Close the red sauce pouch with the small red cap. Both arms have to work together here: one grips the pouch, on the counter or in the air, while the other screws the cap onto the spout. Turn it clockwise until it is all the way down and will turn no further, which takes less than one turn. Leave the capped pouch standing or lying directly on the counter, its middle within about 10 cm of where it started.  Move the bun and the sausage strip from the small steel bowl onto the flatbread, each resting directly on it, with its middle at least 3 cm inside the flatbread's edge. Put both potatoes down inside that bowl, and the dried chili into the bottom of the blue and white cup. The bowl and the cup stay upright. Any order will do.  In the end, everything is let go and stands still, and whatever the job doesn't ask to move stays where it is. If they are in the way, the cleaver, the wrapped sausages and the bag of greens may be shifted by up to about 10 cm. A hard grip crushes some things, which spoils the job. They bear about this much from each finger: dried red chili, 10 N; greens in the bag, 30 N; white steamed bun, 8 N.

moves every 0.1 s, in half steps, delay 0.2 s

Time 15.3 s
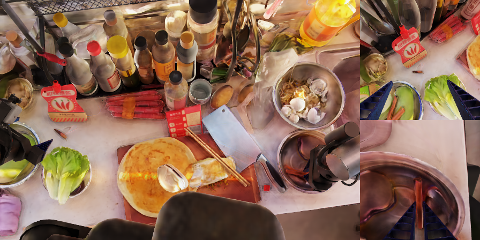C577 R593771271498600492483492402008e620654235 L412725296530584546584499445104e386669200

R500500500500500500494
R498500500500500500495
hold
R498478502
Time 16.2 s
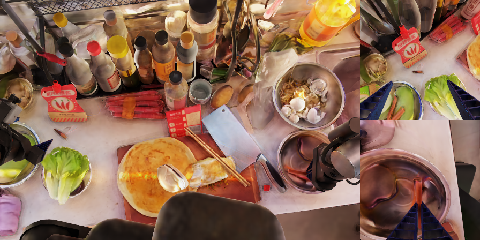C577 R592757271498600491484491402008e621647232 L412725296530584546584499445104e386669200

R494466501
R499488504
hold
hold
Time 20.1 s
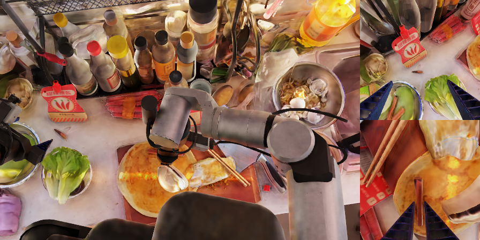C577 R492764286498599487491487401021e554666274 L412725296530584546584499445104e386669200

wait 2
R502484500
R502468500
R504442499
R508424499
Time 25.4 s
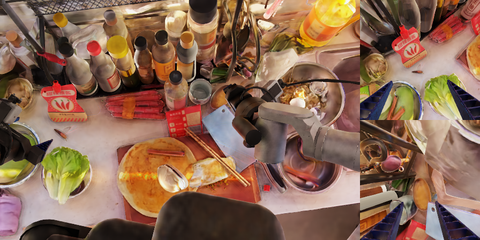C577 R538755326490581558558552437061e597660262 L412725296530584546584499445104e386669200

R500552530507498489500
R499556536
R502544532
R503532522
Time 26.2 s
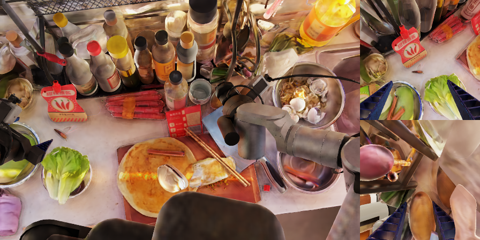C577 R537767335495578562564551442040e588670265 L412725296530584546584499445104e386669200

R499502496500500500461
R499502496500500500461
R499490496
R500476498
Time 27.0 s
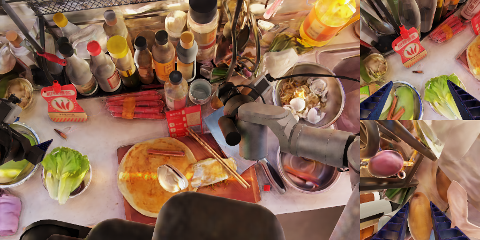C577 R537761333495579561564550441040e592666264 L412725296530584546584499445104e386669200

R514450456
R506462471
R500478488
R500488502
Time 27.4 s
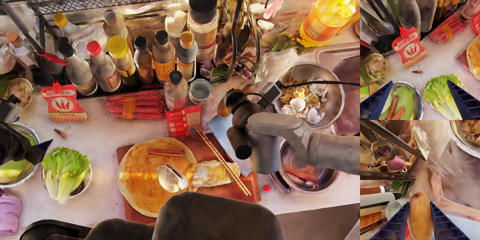C577 R541752324495579561564550441040e598659261 L412725296530584546584499445104e386669200

R499492506
R499492506
R499494506
R501494506
R501496504
R500496502
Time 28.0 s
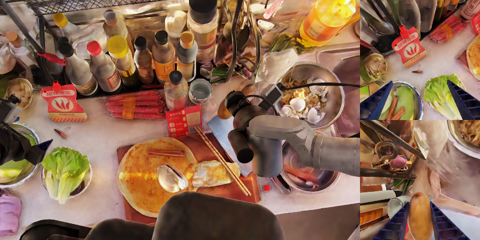C577 R541751324494579562564550441040e599658261 L412725296530584546584499445104e386669200

hold
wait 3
R516500486498498498490
R530498472495498497490
R544500456491500495490
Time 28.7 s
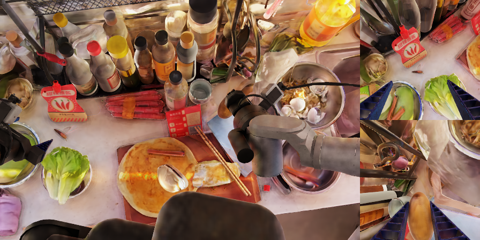C577 R542750323494578562564551442040e601657259 L412725296530584546584499445104e386669200

R549500447491498495490
R554500448491498495490
R549500447492498497490
R551500447491498495490e538488454
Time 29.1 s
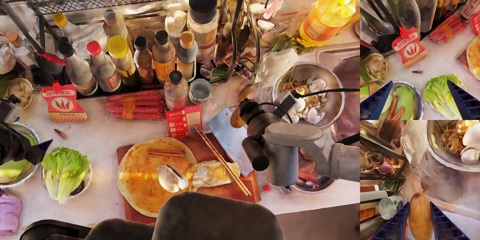C577 R552749314497582558566545440040e607653253 L412725296530584546584499445104e386669200

R553502444491498495490e538490450
R530502466494500499490
R532504469494500499490
R545504460493498495490
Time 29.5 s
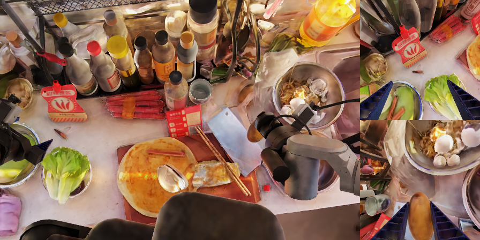C577 R561749306499584554567541438040e614650245 L412725296530584546584499445104e386669200

R560506452491498493490
R532506467494498497490
R539510477495500497490e518504465
R553514473495498495490e520504457
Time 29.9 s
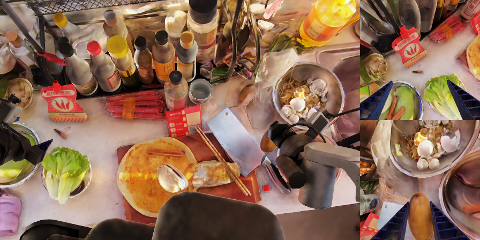C577 R571749299501586550569536437040e618647238 L412725296530584546584499445104e386669200

R568518467495500493490
R538510481
R541520486497500494490
R551530491497498492490
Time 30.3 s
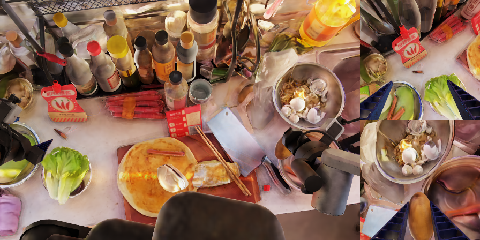C577 R581751294504587549571532437040e621646231 L412725296530584546584499445104e386669200

R565536487497500490490
R539548491497500494490
R521562491497500496490
R505560491e499548504
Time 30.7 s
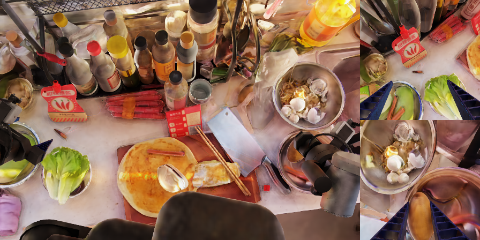C577 R591757294508587548573528438040e622649229 L412725296530584546584499445104e386669200

R503548492e500542498
R500524498500500500514
R498508498500500500511
R498502498498500500509
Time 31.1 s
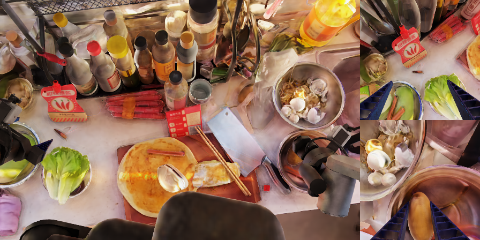C577 R591767293509587548574526438040e622655230 L412725296530584546584499445104e386669200

R497504496
R498504498
R497504496
R496486488
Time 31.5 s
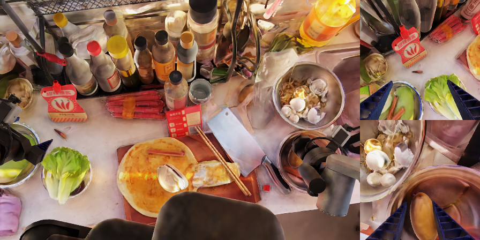C577 R591766293509588548574526438049e622654230 L412725296530584546584499445104e386669200

R496468482
R498438488
R499418492
R498426500
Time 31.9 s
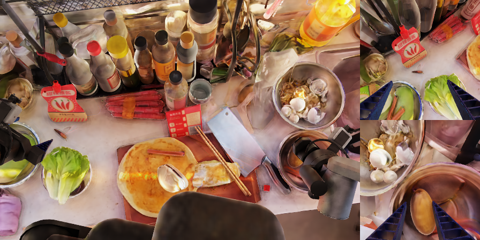C577 R591760290509588546574526437049e622651228 L412725296530584546584499445104e386669200

R497444505
R499470504
R501488504
hold
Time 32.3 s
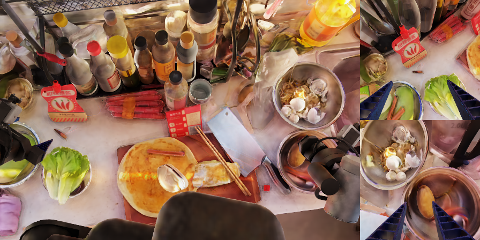C577 R591749290509588547574526438049e623643224 L412725296530584546584499445104e386669200

hold
hold
R486500514502504498519
R470500528501506496519
R449502543501508496511
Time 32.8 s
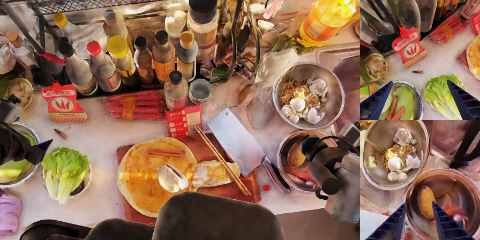C577 R590749291511588547573525436057e622644226 L412725296530584546584499445104e386669200

R448502549501512494500
R444504548501510494500
R446504550503510494500
R446506550503512494500
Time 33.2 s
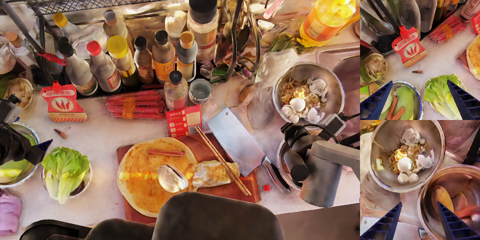C577 R580750299518587546569523431067e617651240 L412725296530584546584499445104e386669200

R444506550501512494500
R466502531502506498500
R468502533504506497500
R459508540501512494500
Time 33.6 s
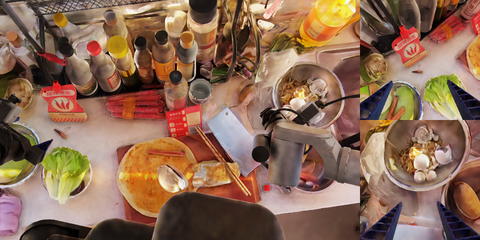C577 R570751308524585546565521427067e606658254 L412725296530584546584499445104e386669200

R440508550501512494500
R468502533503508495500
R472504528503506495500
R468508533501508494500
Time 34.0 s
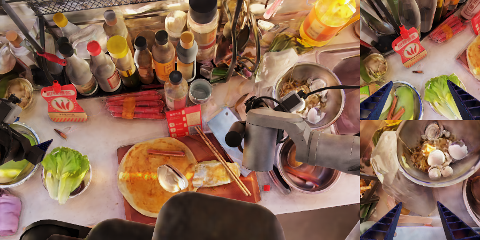C577 R562752315530584545561520423067e596662262 L412725296530584546584499445104e386669200

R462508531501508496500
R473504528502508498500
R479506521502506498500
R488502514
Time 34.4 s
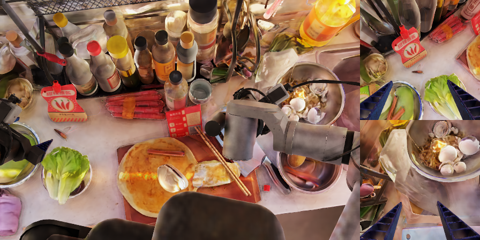C577 R556754321535582544557518420067e587665267 L412725296530584546584499445104e386669200

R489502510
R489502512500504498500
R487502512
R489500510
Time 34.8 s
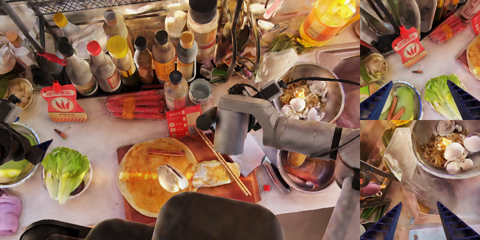C577 R553755323538582544556518419067e583666269 L412725296530584546584499445104e386669200

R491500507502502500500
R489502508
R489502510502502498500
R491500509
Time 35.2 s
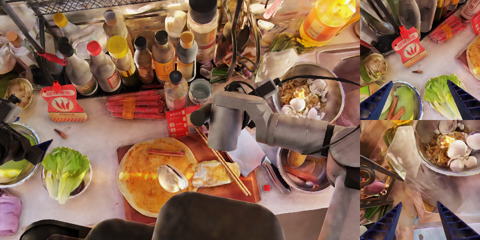C577 R552755325539581544555518418067e580667270 L412725296530584546584499445104e386669200

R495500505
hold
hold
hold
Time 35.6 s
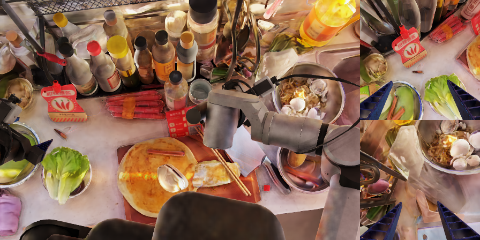C577 R551755326540581544554518418067e578668270 L412725296530584546584499445104e386669200

R496508486500502500500
R493514475500504500500
R499538478498504500500
R511554490498504500500
R523556503
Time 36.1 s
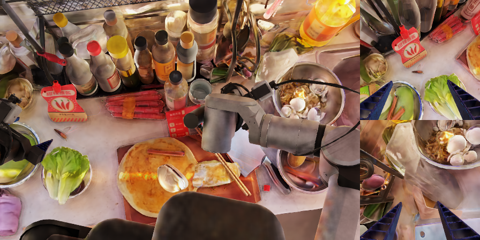C577 R550758323540581543553518417067e577670270 L412725296530584546584499445104e386669200

R524548515
R520534515
R514526510
R506514503500500500460
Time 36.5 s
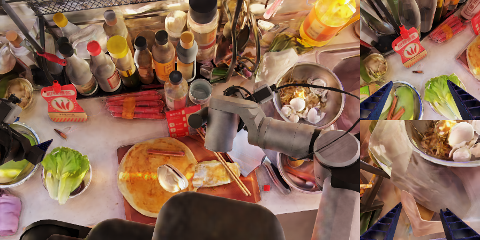C577 R554767325541581542551518416067e576674269 L412725296530584546584499445104e386669200

R504506499500500500460
R500502500500500500460
R502502500500500500460
R502502500500500500460
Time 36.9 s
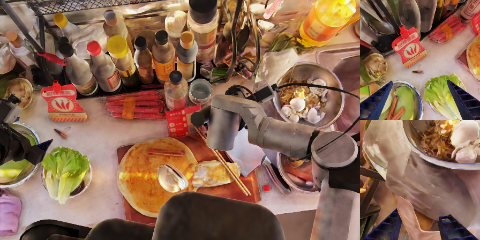C577 R554769326541581542551518416055e576675269 L412725296530584546584499445104e386669200

R498488500
R497474505
R493458509
R491450509
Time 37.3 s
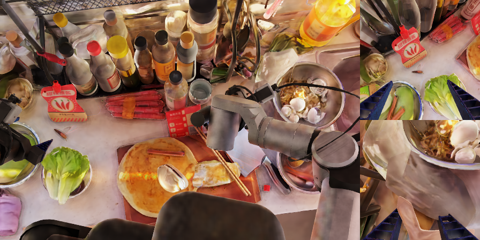C577 R554767326541581542551517416055e576674269 L412725296530584546584499445104e386669200

R490438489
R492426471
R491438467
R492452473
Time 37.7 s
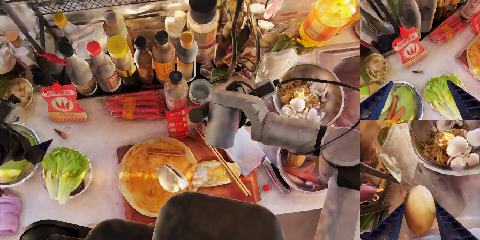C577 R553755323541581542551517416055e578669270 L412725296530584546584499445104e386669200

R496474484
R498488498e499486504
R500498500e496490503
hold
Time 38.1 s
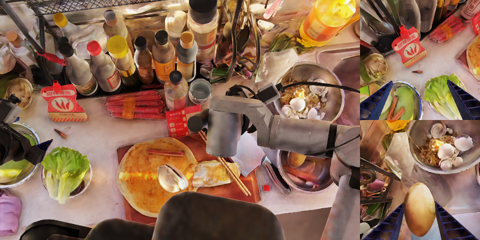C577 R552750320541581542551518416055e581664270 L412725296530584546584499445104e386669200

hold
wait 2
R512500482498504502490
R525500464496510503490
R537502449493512505490
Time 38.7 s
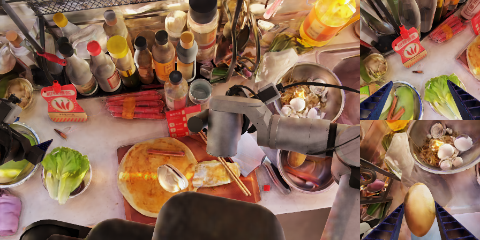C577 R553749319541581542550518416055e583663269 L412725296530584546584499445104e386669200

R541504442493512505490
R545504441493514505490
R523504463494508503490
R525502464496508503490e525484489
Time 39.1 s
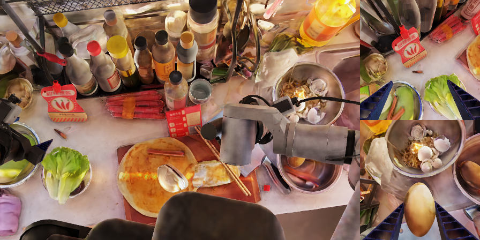C577 R562750308542584533541515410055e590662266 L412725296530584546584499445104e386669200

R536504451495510505490e536480481
R551506443492512503490
R529506462494508503490
R531508463494508503490
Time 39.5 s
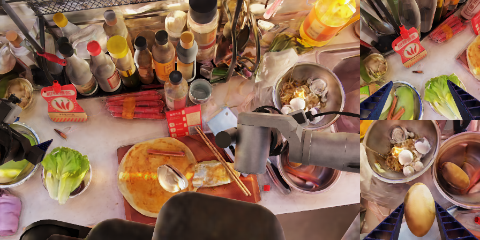C577 R569750299542587528534513407055e597659262 L412725296530584546584499445104e386669200

R542508456495510505490
R553510446493512505490
R531508463494506503490
R536510467492506503490
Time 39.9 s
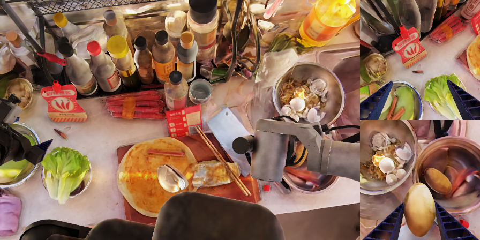C577 R577752291541589521527510404055e605658256 L412725296530584546584499445104e386669200

R548512463492508503490
R563514457490510503490
R536510471494504503490
R541512472494506503490
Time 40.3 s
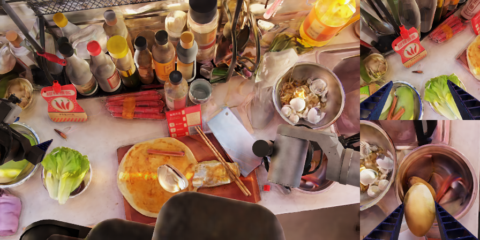C577 R586754284540591515522506403055e611656249 L412725296530584546584499445104e386669200

R550520467493506505490
R565522461490508501490
R543542474492506501490
R524560485
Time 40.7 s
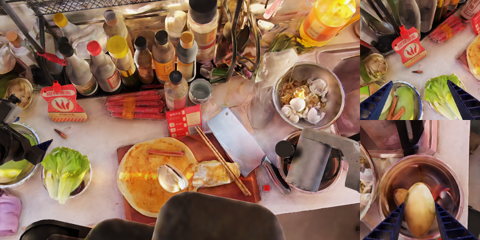C577 R596757278538592509518502402055e616655242 L412725296530584546584499445104e386669200

R509558491
R503546494
R500524498500500500514
R501508496500500500511
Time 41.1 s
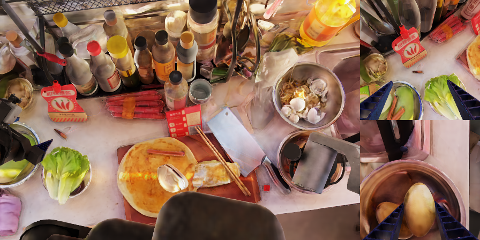C577 R599767276538592507517501401055e616658241 L412725296530584546584499445104e386669200

R500502500500500500509
hold
hold
hold
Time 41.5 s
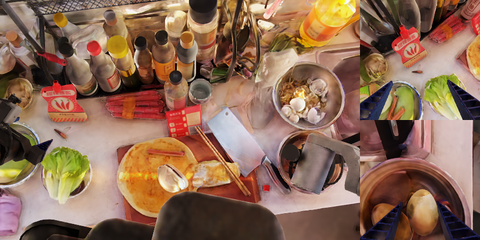C577 R600768276538592507517501401064e616659241 L412725296530584546584499445104e386669200

R494484497
R487466496
R490436501500500500463
R492414503500500502463
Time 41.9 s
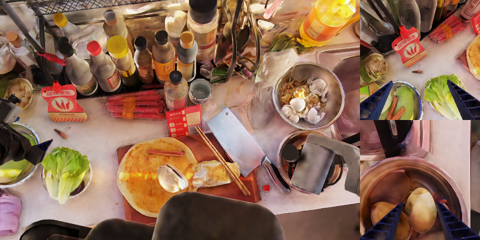C577 R598765275538592506517500401064e616657241 L412725296530584546584499445104e386669200

R497424508502498500475
R499444508502498500493
R498470502
R501488504
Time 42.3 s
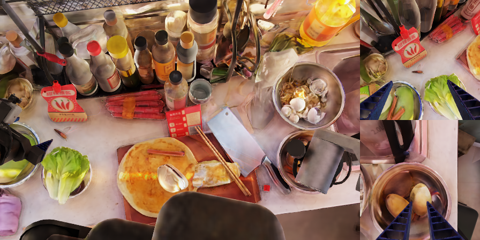C577 R597751275537593506517499401028e618650239 L412725296530584546584499445104e386669200

hold
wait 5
R492500501500496500500e498502502
R470504504497484505500e494504513
R438508506491468509500e485510526
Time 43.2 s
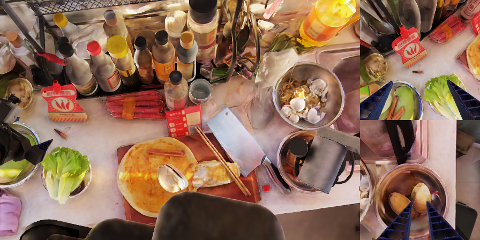C577 R597750275538592507517500402028e618649239 L412725296530584546584499445104e386669200

R412510504485454512500e477514539
R389510501484440514500e468516549
R374508497484432516500e461516554
R367506486482426517500e455518557
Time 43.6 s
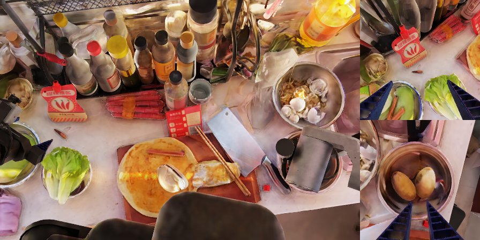C577 R580751276528596509548494413028e613651246 L412725296530584546584499445104e386669200

R368504476482420517500e449516557
R370500467484420516500e445514556
R381496458484422514500e442512552
R395496452485426512500e444510546
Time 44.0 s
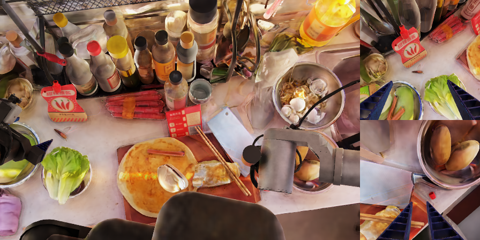C577 R553752272511599507589493454028e604654257 L412725296530584546584499445104e386669200

R411494456489434512500e449508537
R430494457489446510500e456506530
R449496465493460507500e466504521
R469498480497476505500e480502513
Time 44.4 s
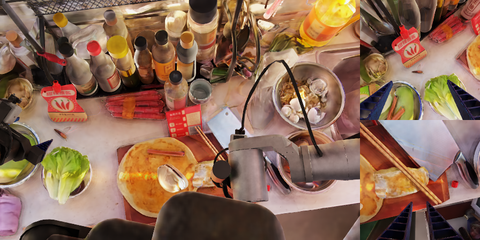C577 R534751262501600501600499501028e594656264 L412725296530584546584499445104e386669200

R489500491498490502500e493502505
hold
hold
hold
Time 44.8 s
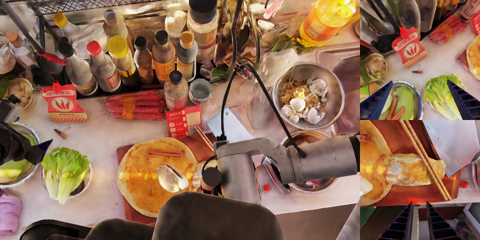C577 R531750260499600499599501512028e591657267 L412725296530584546584499445104e386669200

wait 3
R500524500500498500500
R500546500500496500500
R499564496498496498500
R500570500498496498500
R500544500
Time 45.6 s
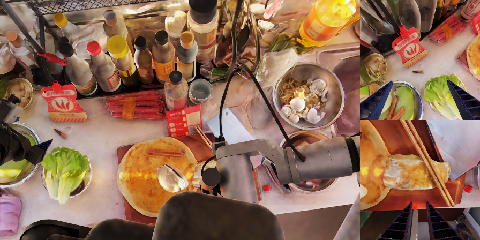C577 R530758260499600499599501514028e590660267 L412725296530584546584499445104e386669200

R501520506
R496510517502498502500
R496508517500492500500
R494502515500488500500
